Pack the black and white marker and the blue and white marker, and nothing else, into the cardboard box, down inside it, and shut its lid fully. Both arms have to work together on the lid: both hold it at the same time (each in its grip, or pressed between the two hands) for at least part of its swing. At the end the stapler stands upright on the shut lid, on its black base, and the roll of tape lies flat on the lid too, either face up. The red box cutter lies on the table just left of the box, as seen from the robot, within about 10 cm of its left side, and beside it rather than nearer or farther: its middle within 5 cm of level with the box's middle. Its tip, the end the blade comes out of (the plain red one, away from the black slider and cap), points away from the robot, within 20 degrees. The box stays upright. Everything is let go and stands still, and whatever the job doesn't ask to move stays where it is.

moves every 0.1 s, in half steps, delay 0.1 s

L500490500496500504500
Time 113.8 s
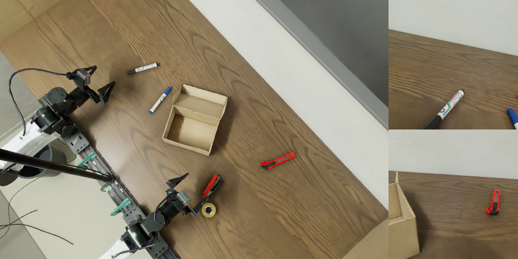C577 R497764262571516568570499428097 L415757363571508570571487430097

L500480500491500509500
L520466495483500517495
L537446490483500517495
L553452487477496522490
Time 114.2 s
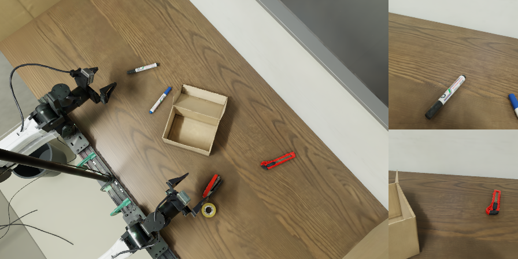C577 R497764262571516568570499428097 L419759361571526566570489429093

L555462490475490522490
L560464494475486522490
L562464496475484520491
L568466496473484518490
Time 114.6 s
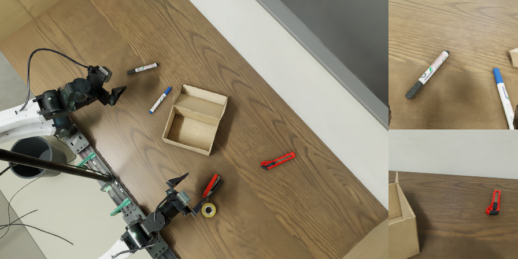C577 R497764262571516568570499428097 L430760357562553558571493430078

L572468493473484516492
L575476489473486516490
L577478487473488514492
L575490487471490514490
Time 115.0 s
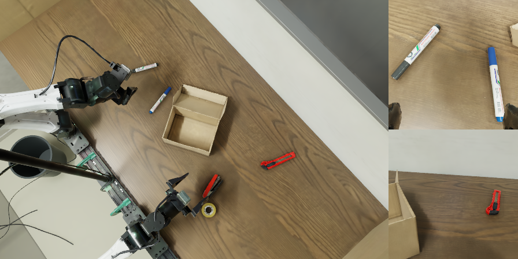C577 R497764262571516568570499428097 L441763356546574550576497435064

L575502485469492516492
L573514481467494516490
L569520480469496514492
L553514483476496508500
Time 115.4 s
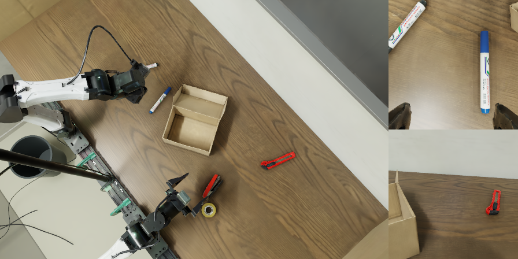C577 R497764262571516568570499428097 L449768354532586539578499438052

L545510483480498505493
L541506485484498503495
L539506489486498503500
L533506490486498503500
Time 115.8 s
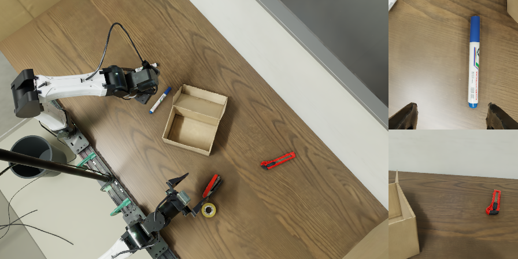C577 R497764262571516568570499428097 L454773353524592530579499439045

L532502492488498501500
L528496494492498499500
L526494496494498498500
L524496496494498498500
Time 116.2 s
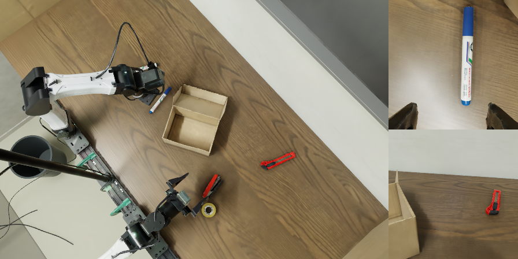C577 R497764262571516568570499428097 L457777351520595524579499439045

L526500496494498500500
L524500496494498500500
L522496499
L518490499
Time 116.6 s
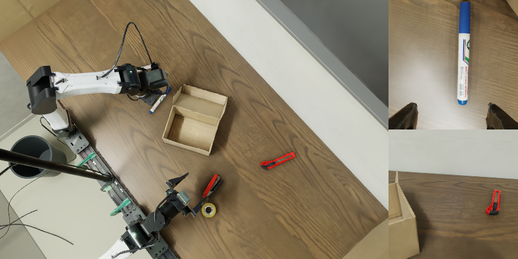C577 R497764262571516568570499428097 L458779351517596521579499439045

L516488501
L514488501
L514488501
L514488501
L512490501
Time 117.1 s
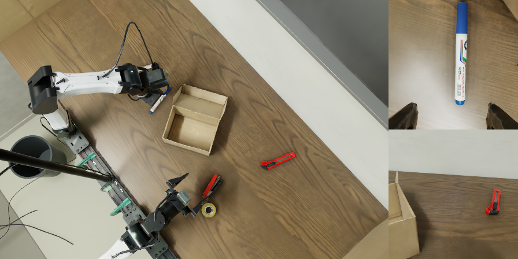C577 R497764262571516568570499428097 L459778351518596521580498439045

L508496499
hold
hold
hold
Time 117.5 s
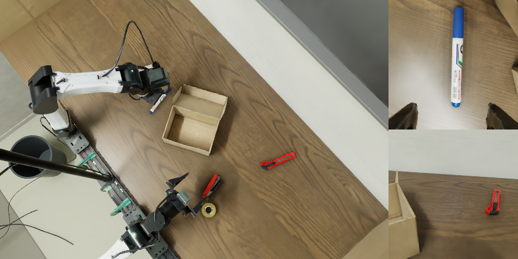C577 R497764262571516568570499428097 L460777351519596521580497440045

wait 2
L502514502
L504528504
L507556508
L503582508
L490580505497500508500
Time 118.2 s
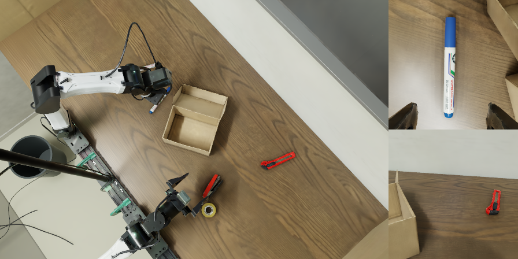C577 R497764262571516568570499428097 L464782352523595522580495440045

L486580505497500510500
L491572509
L491572509
L482560505499500508500
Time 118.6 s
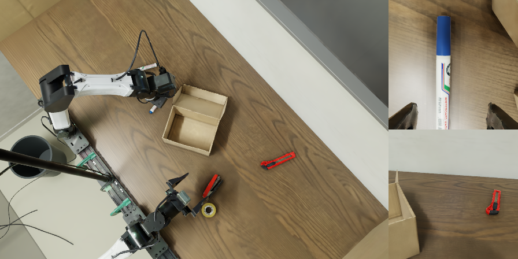C577 R497764262571516568570499428097 L465792352521595521580495440045

L482550505498500506500
L484542507
L482542507
L480542507498500506500
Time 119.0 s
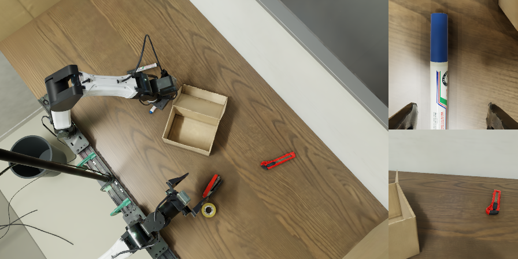C577 R497764262571516568570499428097 L466798352521596521580495440045

L478534507498500506500
L480530507
L480530507
L480534507
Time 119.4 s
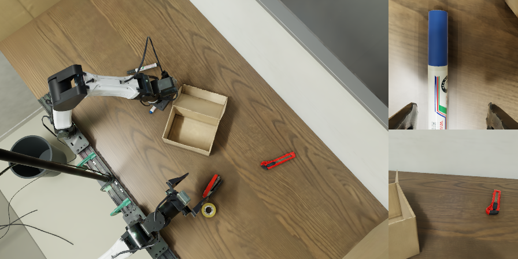C577 R497764262571516568570499428097 L466800353521596520580495440045

L478536507
L478530507
L478524505
L478518505
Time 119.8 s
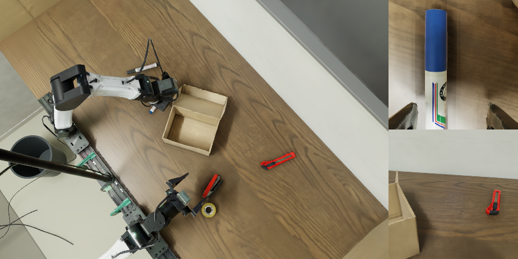C577 R497764262571516568570499428097 L466803353521596520580495440045

L478518505
L480518505
L480516505
L484512505
L490508503
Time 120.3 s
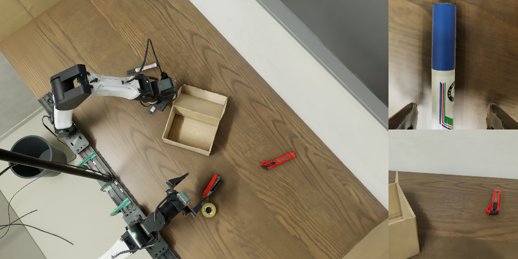C577 R497764262571516568570499428097 L464805353519596520580497440045

L496504502
hold
hold
hold
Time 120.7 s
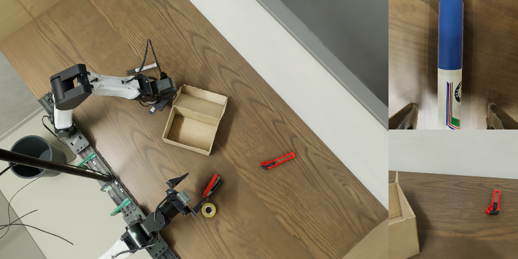C577 R497764262571516568570499428097 L464805353519596520580497440045

L500500500500500500465
L500498500500500500465
L500498500500500500483
L500498500500500500495
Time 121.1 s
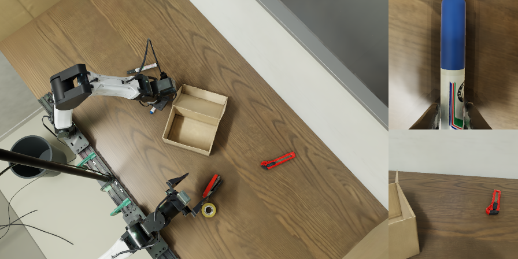C577 R497764262571516568570499428097 L464805353519596520580497440015

L500498500500500500495
L500498500500500500495
L492480503500500500505
L486462505
L476422508
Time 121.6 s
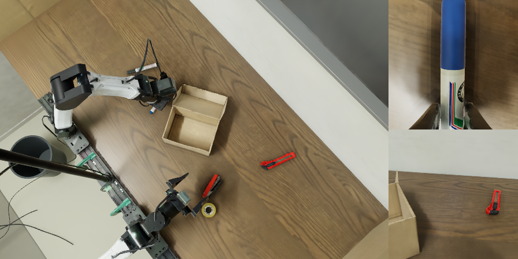C577 R497764262571516568570499428097 L463805354517597519580498440015

L475384512504504496500
L508352503507520488500
L540338493511534483500
L559340480513546483500
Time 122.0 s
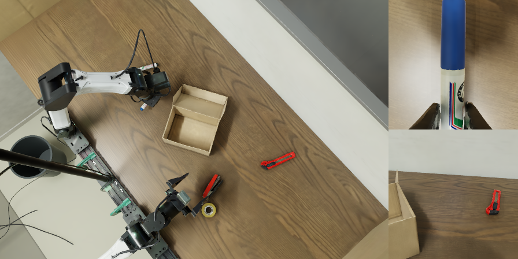C577 R497764262571516568570499428097 L457790354513598518577502436015

L560350472513550487500
L566360460513556489500
L565366458515556489500
L569384451515556491500
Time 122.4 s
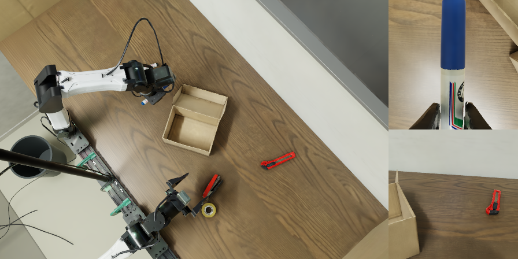C577 R497764262571516568570499428097 L464773348518597517560503420015

L569404447514554493500
L571434445514552497500
L571454443514548501500
L557466454512538499500
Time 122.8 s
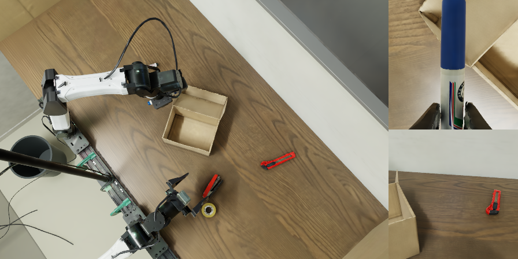C577 R497764262571516568570499428097 L476759337525596515533506406015

L557474452512536497500
L559476450512536497500
L559478448512534497500
L561490444512538499500
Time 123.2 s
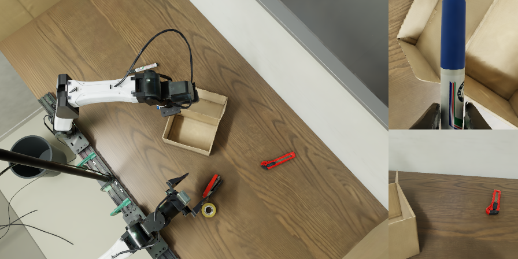C577 R497764262571516568570499428097 L486758328527595514515510402015

L563496444512540499500
L551496453510534499500
L545512455510538499500
L543524457512544499500
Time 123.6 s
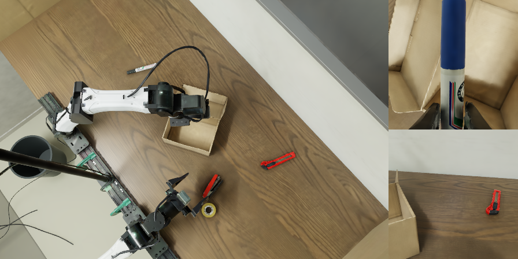C577 R497764262571516568570499428097 L493761320527595512497513401015

L534546468512544497500
L521564479510542499500
L497572488510538505500
L493560492506528502500
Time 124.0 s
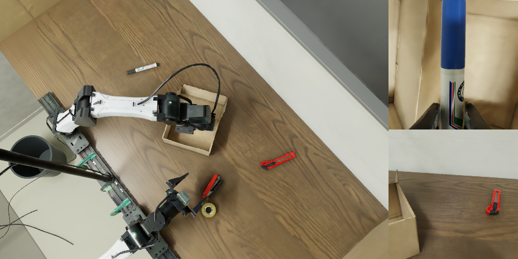C577 R497764262571516568570499428097 L498773317530595511479517404015

L498550494504522498500
L498536496502514496500
L500536496502510494500
L502540496500506494500
